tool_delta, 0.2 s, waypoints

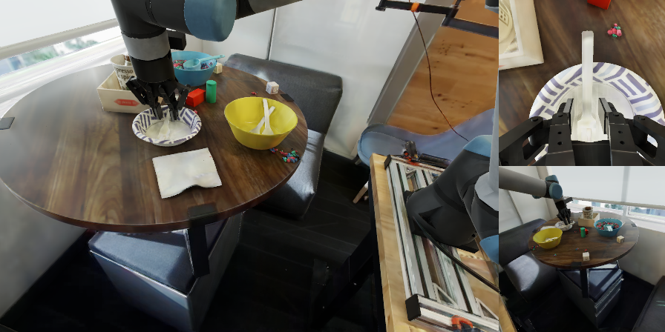R -165 308 508, 2 98 22, 99 0 -11, 27. Camera 357, 7 67 74, 99 -11 0

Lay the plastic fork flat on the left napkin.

R502501506500500500501
